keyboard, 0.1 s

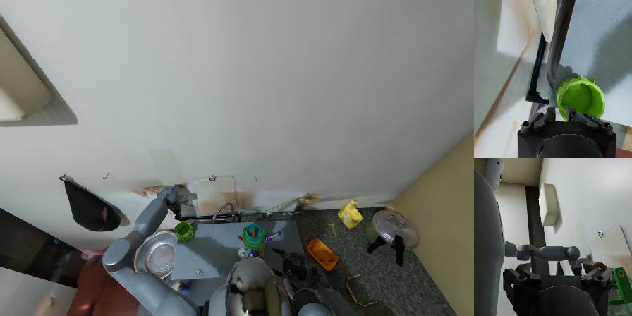R 167 1009 276, -87 -44 24, 19 16 97, 96. L -379 1151 552, -1 100 0, 29 0 -96, 20. Camera 1313, 0 72 70, 100 1 0

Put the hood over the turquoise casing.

R> s2 j1 L> a1 r1 x1
